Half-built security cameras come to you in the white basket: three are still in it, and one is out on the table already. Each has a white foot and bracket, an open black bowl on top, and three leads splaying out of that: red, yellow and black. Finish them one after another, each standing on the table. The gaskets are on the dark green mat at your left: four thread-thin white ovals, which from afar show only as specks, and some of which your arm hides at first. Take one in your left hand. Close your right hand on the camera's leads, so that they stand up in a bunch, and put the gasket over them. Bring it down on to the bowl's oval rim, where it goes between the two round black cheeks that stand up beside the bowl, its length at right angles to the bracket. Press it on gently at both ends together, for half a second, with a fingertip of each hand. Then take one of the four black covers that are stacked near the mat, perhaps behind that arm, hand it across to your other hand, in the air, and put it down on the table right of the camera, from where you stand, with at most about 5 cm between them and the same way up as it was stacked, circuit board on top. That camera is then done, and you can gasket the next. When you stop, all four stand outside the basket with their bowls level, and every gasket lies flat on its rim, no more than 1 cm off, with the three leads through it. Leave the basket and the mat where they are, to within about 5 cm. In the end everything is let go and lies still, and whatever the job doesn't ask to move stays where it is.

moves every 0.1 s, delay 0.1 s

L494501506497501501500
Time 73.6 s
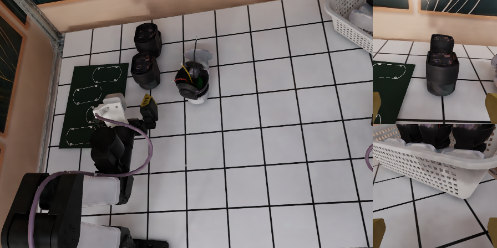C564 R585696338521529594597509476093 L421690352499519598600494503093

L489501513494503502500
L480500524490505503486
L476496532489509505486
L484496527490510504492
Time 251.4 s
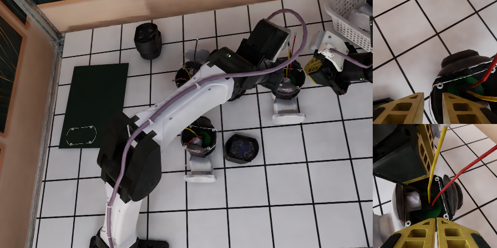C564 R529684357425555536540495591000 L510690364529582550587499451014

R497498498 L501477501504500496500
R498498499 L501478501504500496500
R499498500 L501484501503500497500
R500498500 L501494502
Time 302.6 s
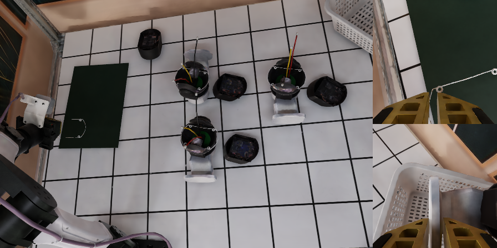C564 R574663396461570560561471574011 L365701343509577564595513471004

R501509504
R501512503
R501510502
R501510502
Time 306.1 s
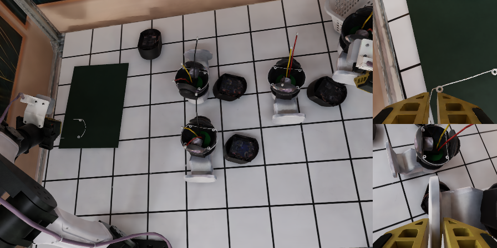C564 R551671342446577535528477593011 L365701343509577563595514471004

R478502447493489501490
R475505440492488501490
R478504449492489501490
R479504449491489500490
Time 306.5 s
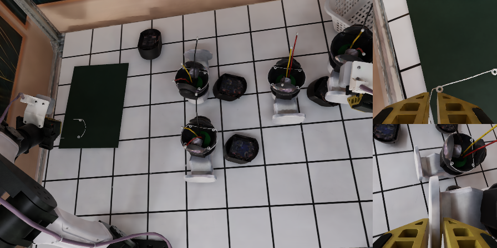C564 R546671331444577530520478595011 L365701343509577563595514471004

R480506447491489500490
R477509439490488500490
R483508447490490499490
R484510449490490499490
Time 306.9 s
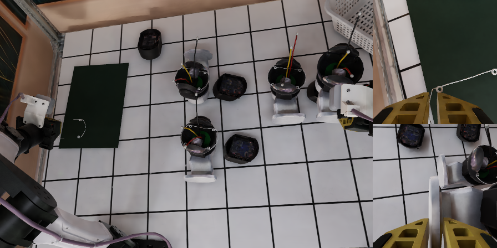C564 R540671320442578524512479597011 L365701343509577563595514471004

R485513448491490498490
R482518440490489497490
R487513451491491497490
R490516454491492497490
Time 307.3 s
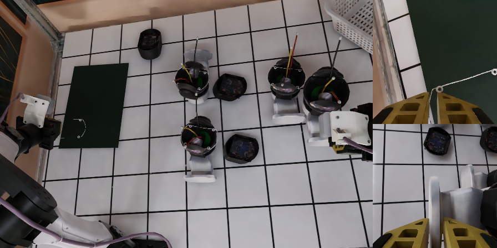C564 R534673309440578517502480598011 L365701343509577563595514471004

R491523455490493496490
R489531448489492495490
R491522459491494496490
R494523466494495496490
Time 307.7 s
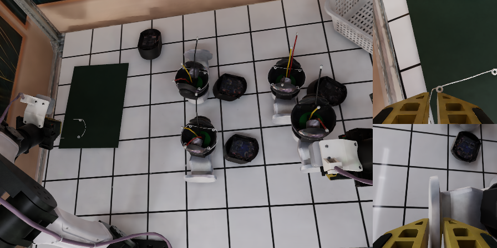C564 R530679297441580508492485599011 L365701343509577563595514471004

R494527470495495496490
R494533466495495495490
R496534471494495496490
R500530482496498496490
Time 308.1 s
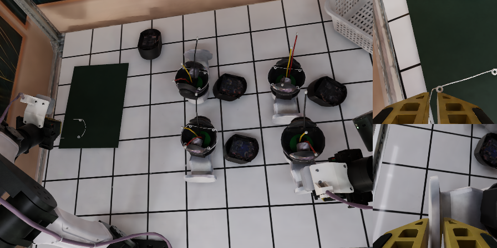C564 R527686289441581502485487598011 L365701343509577563595514471004

R502526491497500497490
R503520493498500497490
R503518493498500497490
R503517492497500497490
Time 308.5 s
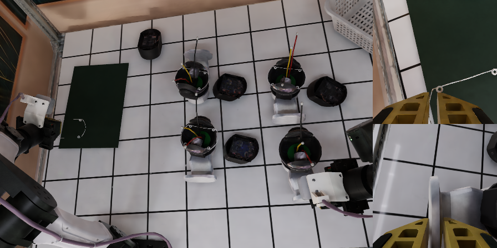C564 R526692287442581502485487598011 L365701343509577563595514471004

R503518491496500497490
R504517490496499496490
R504517490496499496490
R504518490495499496490
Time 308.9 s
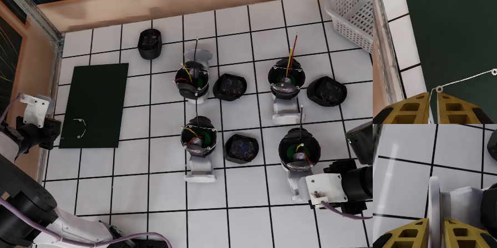C564 R526695288441581503485485598011 L365701343509577563595514471004

R504518489495499496490
R505516489494499496490
R505513489494499496490
R505512489494499496490
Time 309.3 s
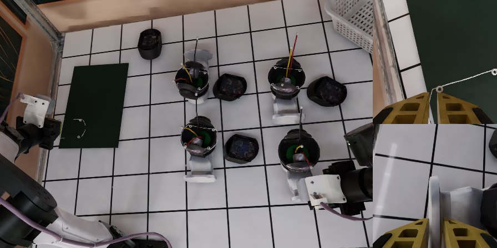C564 R526697288441581504485485598011 L365701343509577563595514471004

R505511488494499496490
R505511488494499496490
R505510489495499496490
R504508490495499496490
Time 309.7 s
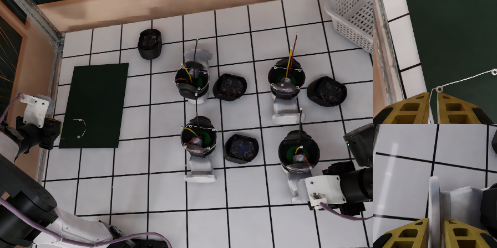C564 R526698288442581502485486598011 L365701343509577563595514471004

R503505492496500497490
R503503493497500498490
R503502495
R502501497
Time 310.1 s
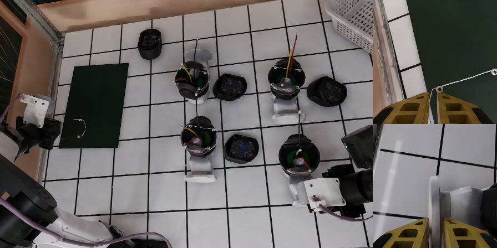C564 R527699286443582500484489598011 L365701343509577563595514471004

R501500497
R501500497
R501500498
R501500498
hold
L510493497
L520486495499501499497
R501500499500500500524 L531479491
R500500500500500500524 L542472488
R500501500500500500519 L548473484497500497497
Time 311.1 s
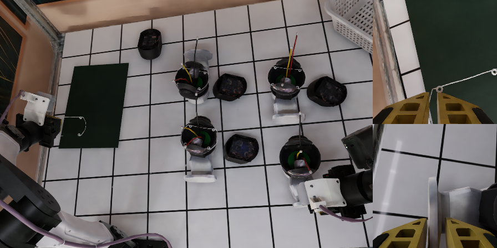C564 R527699286443582500484489598024 L368696344507576565594516470004

R500502500 L548478481495499495497
R500502500 L547483478494498494497
R500502499 L547485476493498493497
R500502499 L536492479493498494497
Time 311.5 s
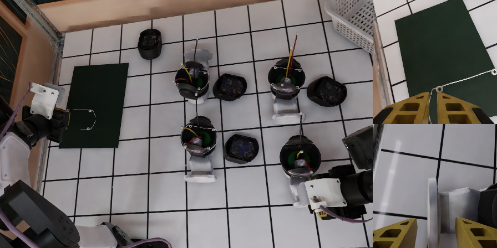C564 R527699286443582501484488598034 L380686343508575566593517469004

R500502499 L535492479493498494497
R501502500 L537491479493497495497
R501502500 L543485478493498495497
R501502500 L534487481495498496497
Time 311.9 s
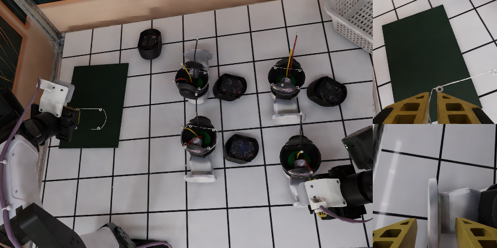C564 R527699286443582501484488598034 L391680340511576564594514468004

R501496500502500501500 L531487480494497496497
R500491500506500503500 L531485481494497497497
R500485501509500504500 L538478481495498497497
R500485501508500504500 L528478485498497498497
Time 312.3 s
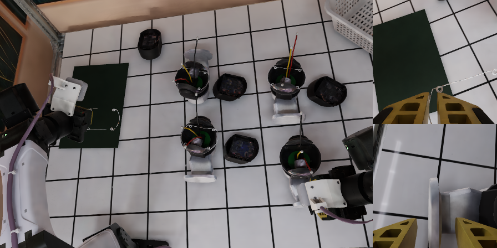C564 R527698285443582502484487598034 L402676337514578561594510467004

R500487502507500503500 L526477485498496498497
R500490501505500503500 L528479483496496498497
R500489501506500503500 L535476483496497498497
R500490500505500503500 L526479484498497499497
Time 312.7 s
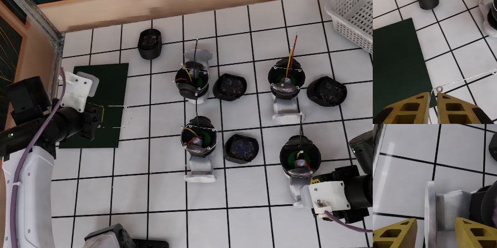C564 R527695286440580507485480597034 L412670336515578560594508466004

R500489500506500503500 L525481483498496499497
R500488500506500503500 L527482482497495499497
R500486500507500504500 L535479482497496499497
R501488500506500503500 L523481484498495499497
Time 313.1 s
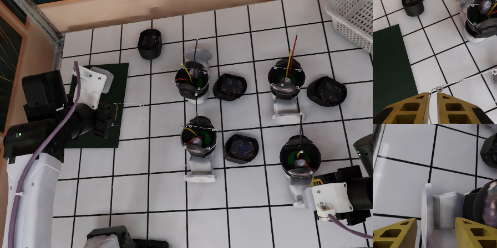C564 R527692286438578512485474595034 L423664334517579559593507464004

R501490499505500502500 L521485484498494500497
R500491499504500502500 L524488483498494500497
R500491499505500502500 L534486482498495500497
R501492499504500502500 L523487485499495500497
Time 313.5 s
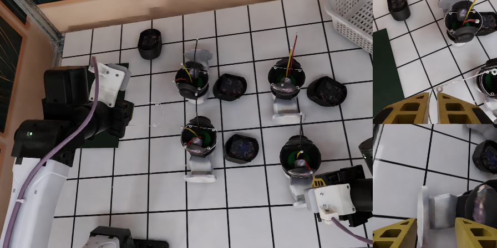C564 R527689286436575515486469594034 L434660331519580558593505463004

R502491503502502505510 L520490487499493500497
R504490506500505508510 L522495487498492500497
R505488508499506511505 L532496485498494500497
R502488506500504510500 L522497489498494500497
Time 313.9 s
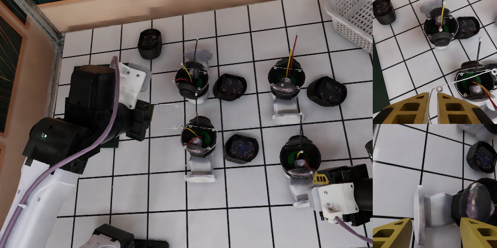C564 R528688287434573519491468594043 L446657327521580557592503462004

R500486507500503513511 L519497491499492501497
R500485509501504515511 L522498491499492501497
R502483513501505517506 L531498489499494501497
R499484511503503514500 L520498492500494501497
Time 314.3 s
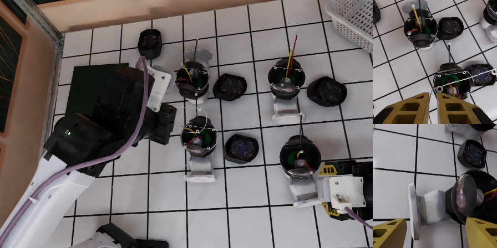C564 R530687290429568521501471596053 L458657325522581555592502462004

R498483512503502515511 L518498493500493501497
R499485514502503516511 L521497492501493501497
R502485517501505518506 L532497490500495500497
R500486514502503515500 L521498492500495501497
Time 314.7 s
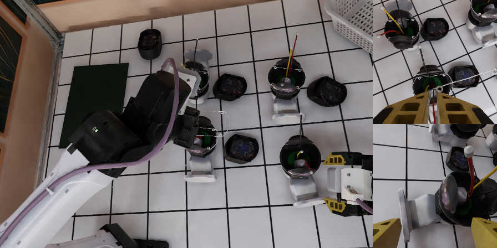C564 R532684293423559525510472595063 L469657322522581554592500462004

R500486514502503515511 L519498494501494501497
R501485515502503516511 L522497493501494501497
R504485518502505518506 L531496490501495501497
R502486515502503515500 L521498493501495501497
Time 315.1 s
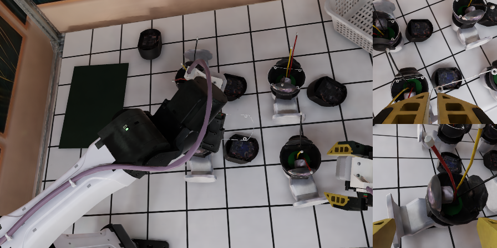C564 R533684297418550528519477596074 L480657319523582553592498462004

R502485515503502515511 L519499494501494502497
R502484516503502516511 L521499494501494502497
R505485518502504518506 L531498492501496502497
R503486514502502515500 L520499493501496502497
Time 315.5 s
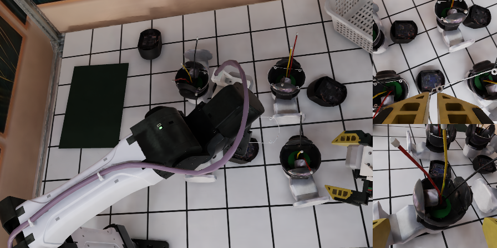C564 R535683301414540532527482595084 L492657317524582552593497463004

R503485513503501514508 L515501495501496503497
R503484512504501512508 L512501497502495503497
R503487511503501511505 L515501497502496503497
R503487510503501510500 L513503496502497503497
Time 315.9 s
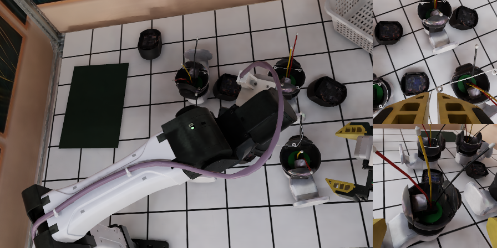C564 R536682305411530534532487594091 L502658315524582551593496463004

R502488509503501508500 L507502497502497504497
R503489508503501507500 L503500499503496504497
R503489506503500506500 L502500499503497503497
R503490506503500506500 L500501499503497504497
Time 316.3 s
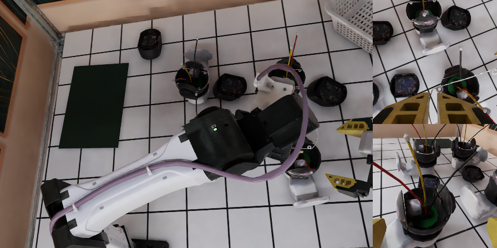C564 R536681307410525536534490593092 L507659314524582551593495464004

R502491505503500505500 L500501499503497504497
R502492504503500505500 L501500500503497504497
R502491505503500505500 L501500500502497504497
R503492505503500504500 L498500500502498504497
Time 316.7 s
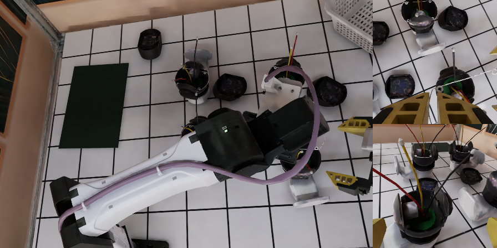C564 R537680308409522536535492593092 L510660314524582552593495464004

R502492504503500503500 L495500500502498504497
R502492503504499502500 L492500499503498504497
R502493501503499502500 L492500499503498504497
R502494501503499502500 L492500500503498504497
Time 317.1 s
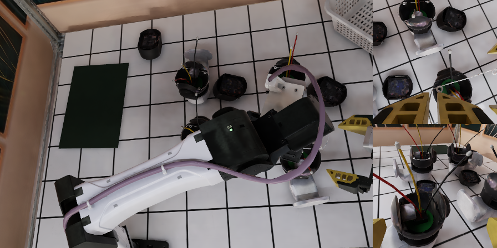C564 R537680308409520537536493593092 L511660314524582552593495464004

R502494501503499501500 L492500500502498504497
R501495501503499501500 L492501500502498504497
R500496501 L494500500501499503497
R500497501 L496500500
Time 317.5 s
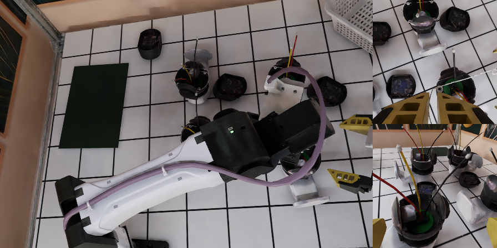C564 R537679308409518536535492593092 L510660314521582553594498466004

R500498501
hold
hold
hold
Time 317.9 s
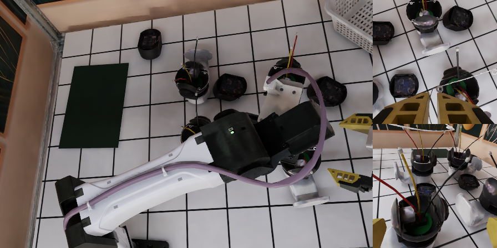C564 R537678309408517536535490593092 L509660314520582554594500466004

R493501501498497500500 L500503500500499500497
R486503500496494500500 L499506500
R474504500494488500500 L499506500
R467502501495485500500 L499506500
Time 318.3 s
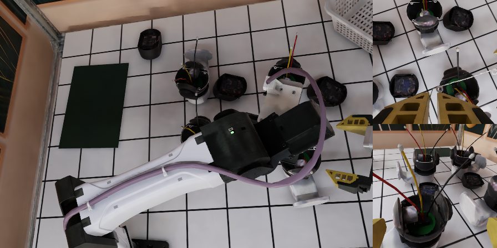C564 R535680308407518532532495595092 L509660314520582554594499466004

R474500504497488500500 L500506500
R478499505498490499500 L500505500
R481497505500492499500 L501503500
R480496505500491499500 L502500501
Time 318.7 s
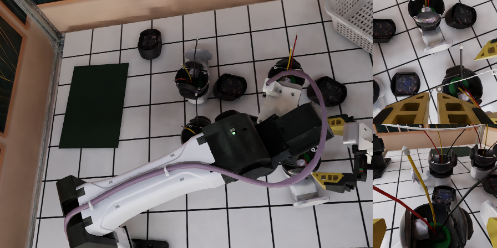C564 R527681308403519518518501598092 L508662314518583553594501467004

R482498503499492499500 L503498501
R488498503500495499500 L502498501
R490498502500496499500 L502498501
R490498501500496499500 L501498500
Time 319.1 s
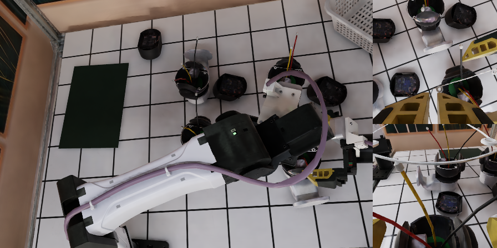C564 R522681309402519510511501599092 L509662314518583553594500467004

R489498502500495499500 L500498500
R488497503501495499500 L500498500
R489498502500495499500 L500498500
R490499500500496499500 L499498500
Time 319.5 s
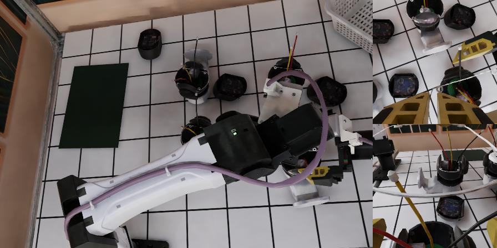C564 R519680310402519507507501600092 L509662314519582554594500467004

R493499500 L499498500
R496500499
R497500500
R497500500 L499498500
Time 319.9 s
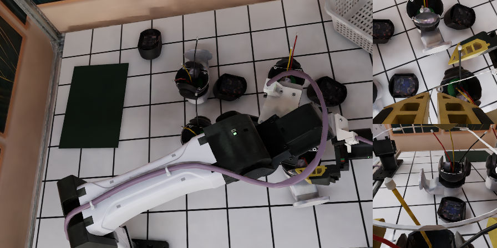C564 R518680310402519505505501600092 L509662314519582554594500467004

R497500500
R497500500
R498501499
hold
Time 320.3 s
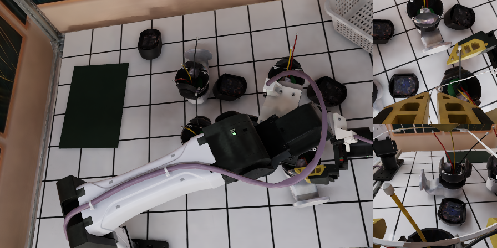C564 R517680310402519504504501600092 L509662314519582554594500467004

hold
hold
hold
hold
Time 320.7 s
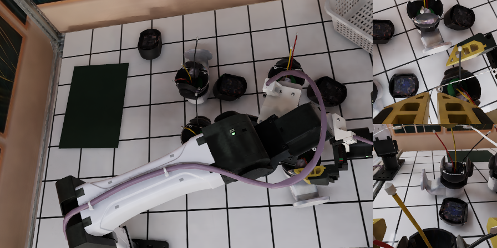C564 R517680309402519503503501600092 L509662314519582554594500467004

R500501501500501500460
R500501501500501500460
R500501501500501500460
R501501501501501500460
